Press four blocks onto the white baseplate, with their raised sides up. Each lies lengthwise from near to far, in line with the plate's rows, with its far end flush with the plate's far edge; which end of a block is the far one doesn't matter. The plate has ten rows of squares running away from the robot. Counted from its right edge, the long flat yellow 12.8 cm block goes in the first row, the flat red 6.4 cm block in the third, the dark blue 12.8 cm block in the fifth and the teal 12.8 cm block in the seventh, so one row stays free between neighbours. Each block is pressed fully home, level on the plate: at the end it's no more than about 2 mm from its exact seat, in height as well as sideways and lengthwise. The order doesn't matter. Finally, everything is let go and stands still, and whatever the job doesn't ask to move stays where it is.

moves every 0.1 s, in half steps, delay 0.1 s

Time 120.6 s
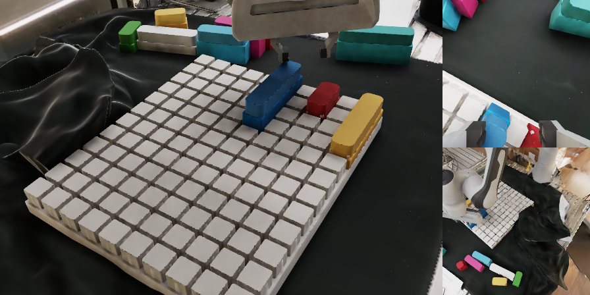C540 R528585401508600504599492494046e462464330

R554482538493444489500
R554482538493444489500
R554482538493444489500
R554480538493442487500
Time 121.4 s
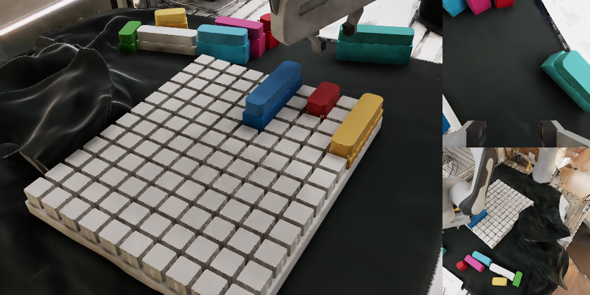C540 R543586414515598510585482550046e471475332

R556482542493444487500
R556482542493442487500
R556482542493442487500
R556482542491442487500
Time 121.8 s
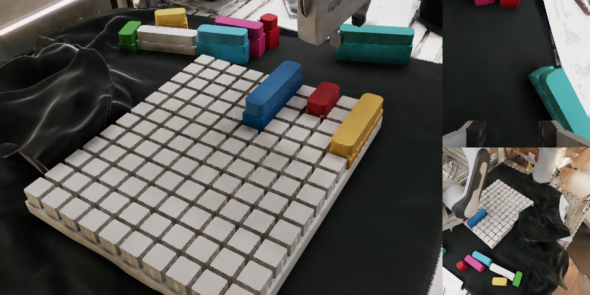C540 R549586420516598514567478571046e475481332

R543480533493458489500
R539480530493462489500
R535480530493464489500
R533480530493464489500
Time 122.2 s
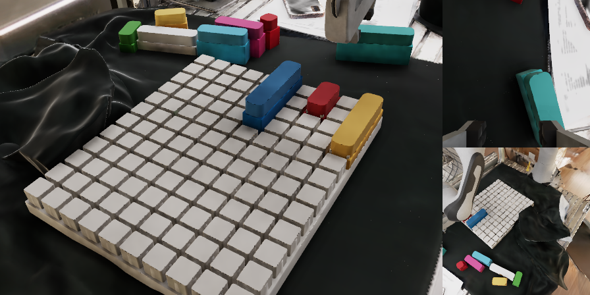C540 R555586424516597518550476583046e479488332

R526478523493472491500
R524480519493476491500
R522480517493478491500
R520480518493476491500
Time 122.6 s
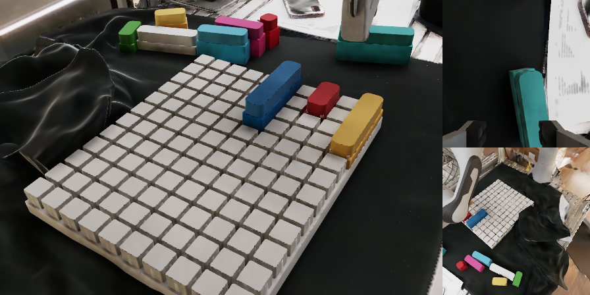C540 R558587427516597520539475589046e481493332

R520480518493476491500
R518478518493476491500
R518478518493478491500
R515478514493484493500
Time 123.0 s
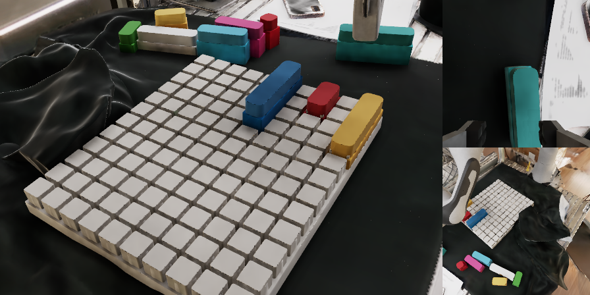C540 R560587429516596522530474592046e482497333

R509478509493488493500
R505476507493492493500
R504476504492492495500
R502474504492494495500
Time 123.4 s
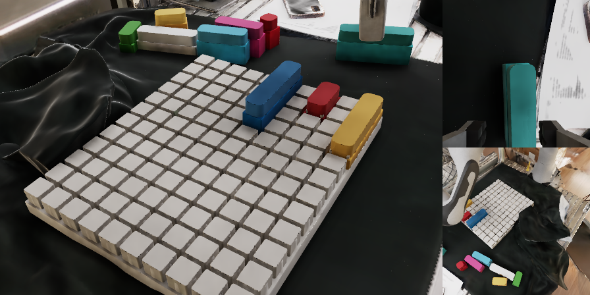C540 R562587430516596522527474593046e482499333

R502474504492494495500
R500476504494496495500
R498484502496496498500
R496490500
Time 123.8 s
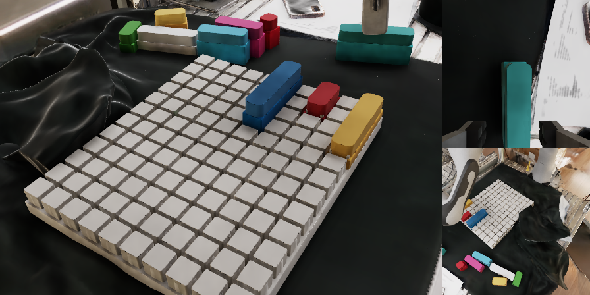C540 R562585431517596521524476594046e482499333

R496494498
R496496498
R496496498
R496496498
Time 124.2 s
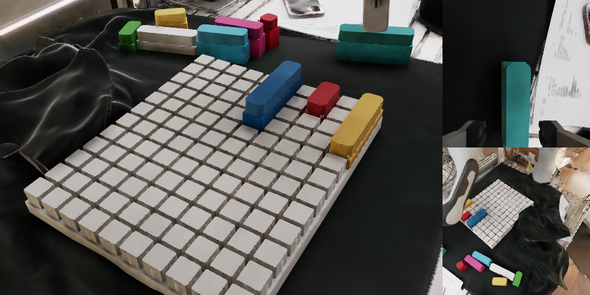C540 R562585431517596520523476594046e482499333

R496496498
R496498498
R496500498
R496502498
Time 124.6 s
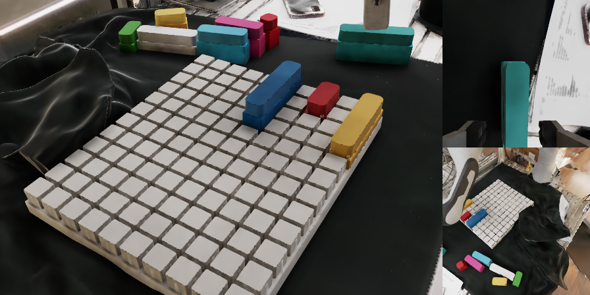C540 R562584431518596520523476594046e482499333

R496502498
R496502498
hold
hold
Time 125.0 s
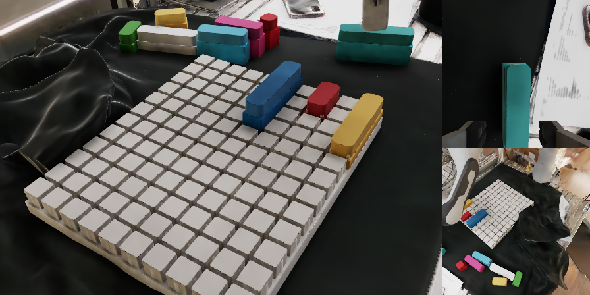C540 R562584431517597520523477595046e482498333

hold
hold
hold
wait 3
R505522507502502498518
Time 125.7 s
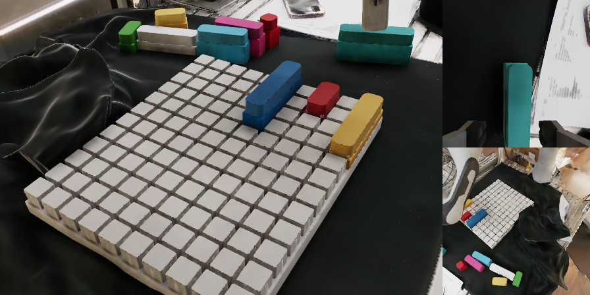C540 R562584430517597519523477595046e482498333

R509542513502502498518
R510544515502502498509
R514552520
R518552522
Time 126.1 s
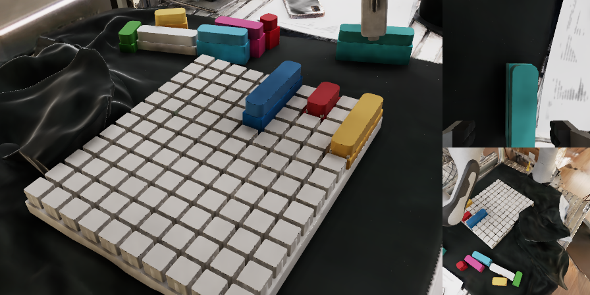C540 R561587430517597518523478595064e482500334

R521548524506502497500
R521544524506502497500
R521540524504502496500
R520534522
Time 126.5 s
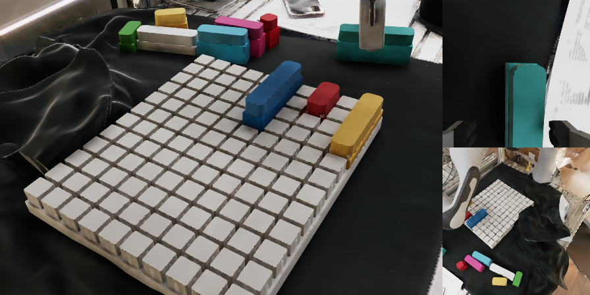C540 R562593431517597518523478595063e482505335

R520530520
R518530518
R518528518
R516526516
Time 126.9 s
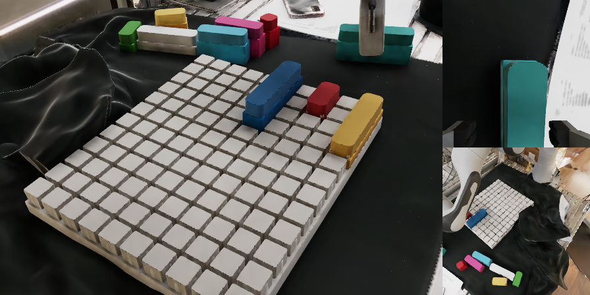C540 R563596432518596519523477595063e482509336

R513522511
R511516509
R511512507
R511510507
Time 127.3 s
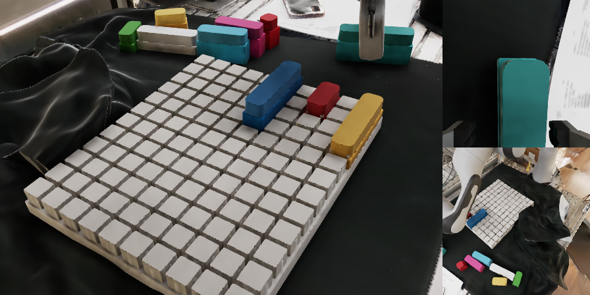C540 R564598433519596519523476594063e482513336

R509510507
R511506509
R513496511
R517482512506500499500
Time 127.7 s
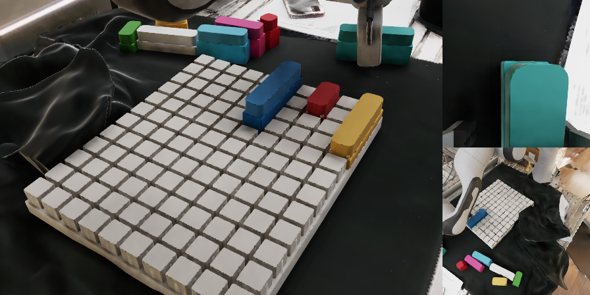C540 R563601433517597518523478595063e481516337

R517476510
R511476507
R504484504
R498496502
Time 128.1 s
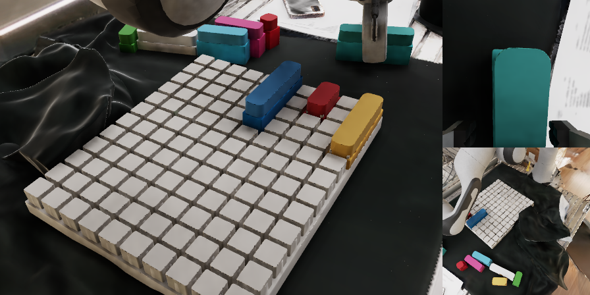C540 R565599434519596519523476594063e481518337

R496502498
R496504496
R498504496
R498502496
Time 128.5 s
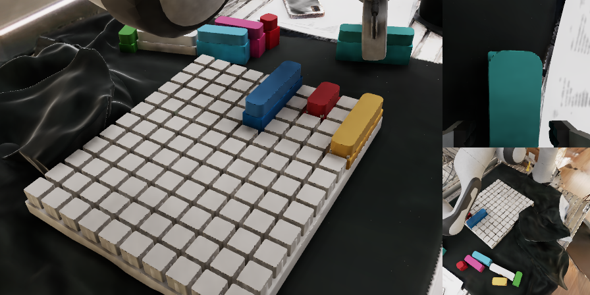C540 R565599434519596520523476594063e481518337

R498502496
hold
hold
hold
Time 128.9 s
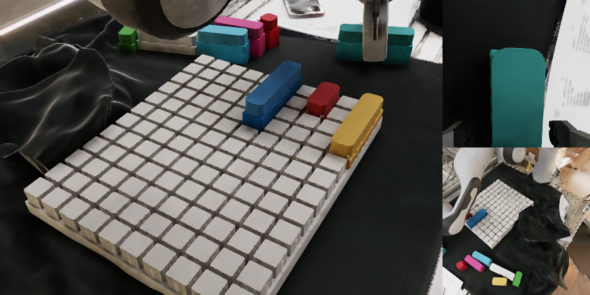C540 R565599434518596521523476594063e481518337

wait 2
R500496500
R500494500
R500494500
R500494500500500498460
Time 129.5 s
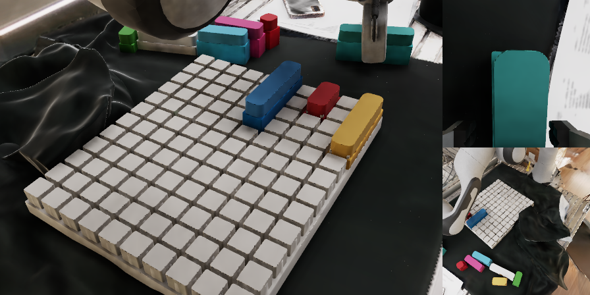C540 R565599434518596520523476594063e481518337

R500496500500500498460
R500498498500500498460
R502500498498502500468
R502500498498502500468
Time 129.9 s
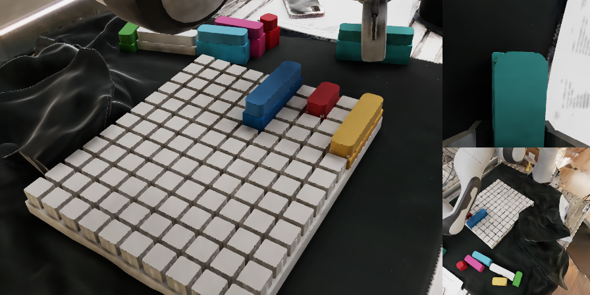C540 R565599434518596521523475594032e482517337

R502500498498502500468
R500476496498508500490
R497452494498514500490
R489428489498528500490
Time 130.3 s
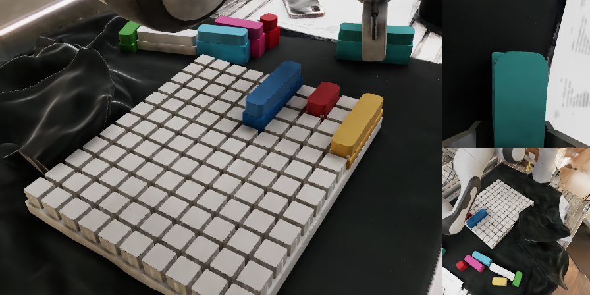C540 R565599434518596521523475594032e482517336

R482414484498542500490
R470412477498550500490
R459416469496556500490
R444426464496558500490
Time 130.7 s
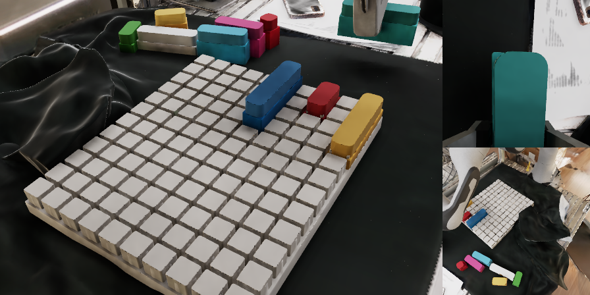C540 R564588433521596518539475589032e481505336

R434436457498558500490
R425446453498558498490
R419454449498558498490
R415464446498558498490
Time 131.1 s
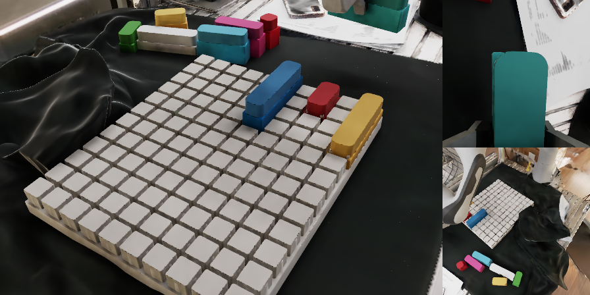C540 R556577428525596510565476572032e475487336

R413470446500558498490
R411478448500558498490
R411484450500556498490
R411488452500556498490
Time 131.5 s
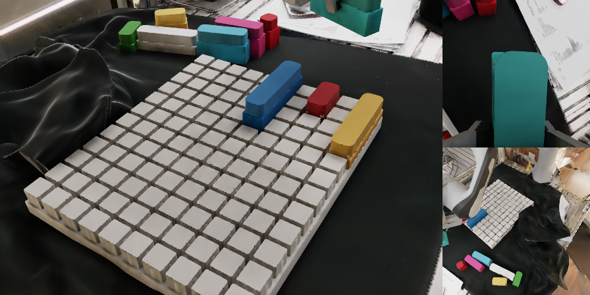C540 R545574420526596501583477550032e466474335

R412490454502556498490
R412492456502556496490
R414492458502558496490
R414492460500558496490
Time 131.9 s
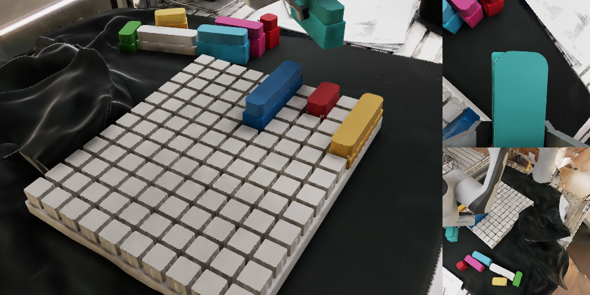C540 R534573413526596494593477528032e459467334

R414494460500556498490
R414496460500556498490
R416498461500558498490
R416502463500558498490
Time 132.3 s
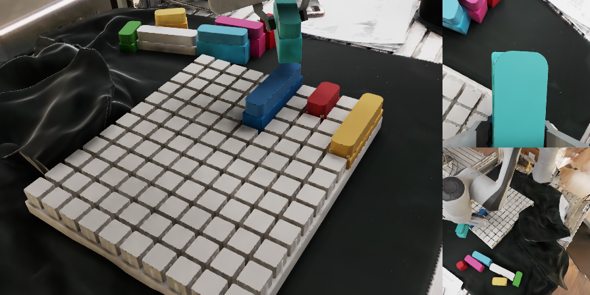C540 R521574406523596486597476497032e452460332

R417506465500558498490
R423514469500554498490
R434520475500550498490
R450518482500540498490
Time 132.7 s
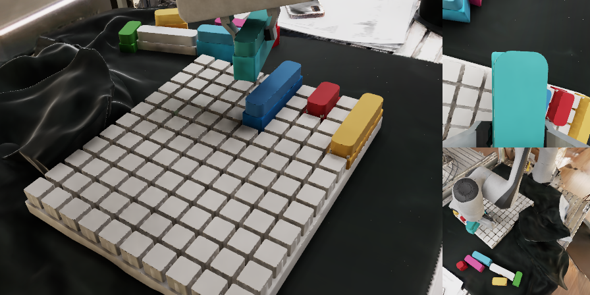C540 R509577399518596480592476470032e447457331

R468522495500532498490
R483522504500524498490
R491522511500518498490
R496522516500514496490
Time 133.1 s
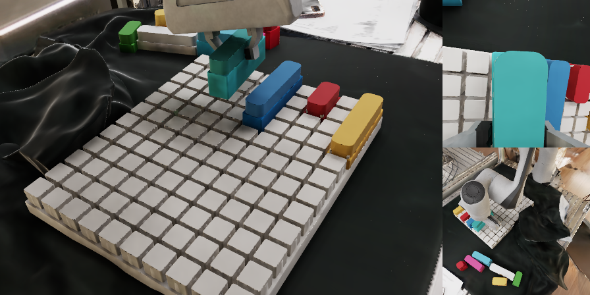C540 R504581395515596477587477457032e445456331

R500526520500510496490
R500528522500508496490
R501528524502508496490
R501530526502508496490
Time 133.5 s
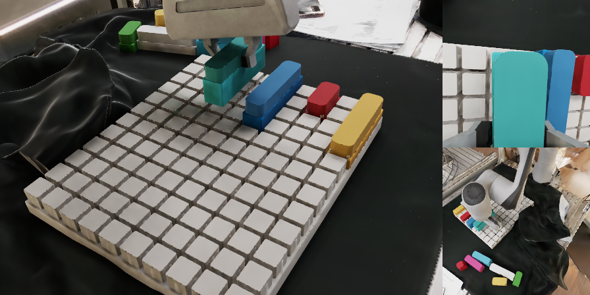C540 R502583393513596476584477451032e445457331

R503526528502506496490
R503520528502504496490
R505516531
R505512531
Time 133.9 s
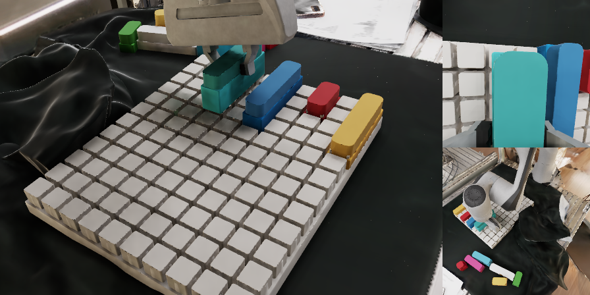C540 R502586393512596475583477449032e445458332

R505510531
R505510531
R507510529
R508508523
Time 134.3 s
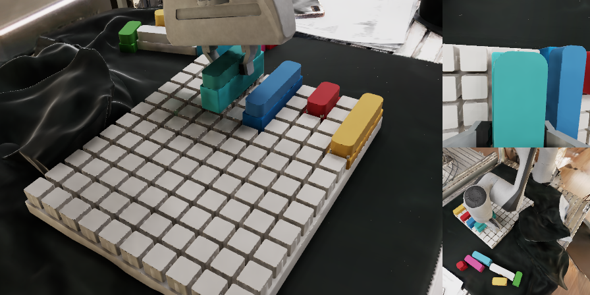C540 R502586394512596476582477448032e445459333

R508506515
R507502507
R504500500
R500496498
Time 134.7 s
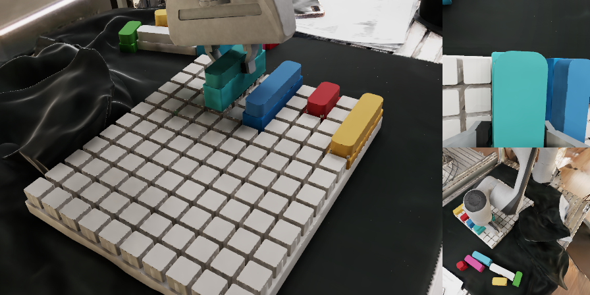C540 R503588397514596477582476448032e445460335

R498496496
R496496496
R496496496
R496496496
R496496496
R496496496
R496496496
R496496496
R496500496
R496506498
R496510498
R496514498
R496518498
R496524498
R498522500
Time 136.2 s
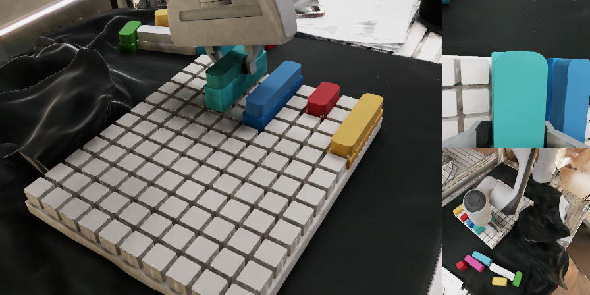C540 R503588396514596476582476448032e445461335

R498520500
R498516502
R500514504
R500512504
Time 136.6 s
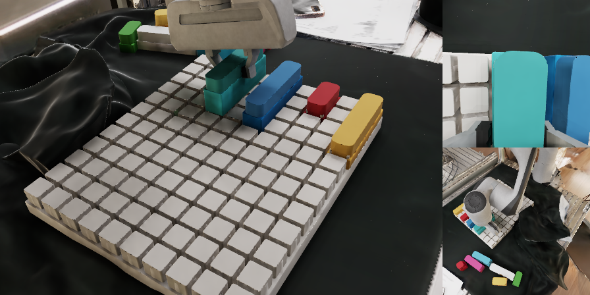C540 R503589396513596476582475448032e445461336

R500512504
R500512504
R500510504
R500508502
R500506500
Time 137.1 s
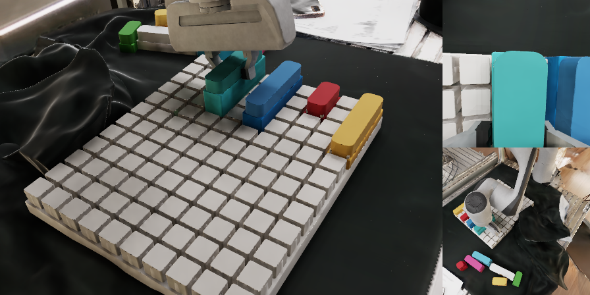C540 R502590396514596476582476449032e445462336

R500506500
R500506500
R500506500
R500506500
R500506500
R500506500
R500504500
R500504500
hold
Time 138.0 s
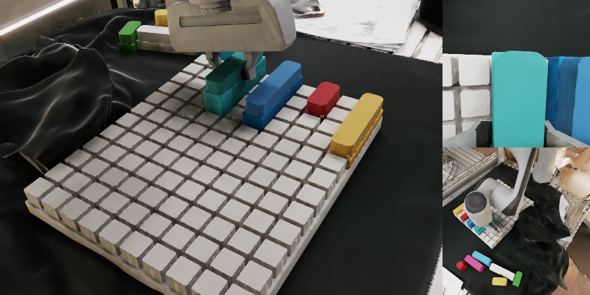C540 R503590396513596477582476448032e446462336

hold
hold
R500494500
R500494500
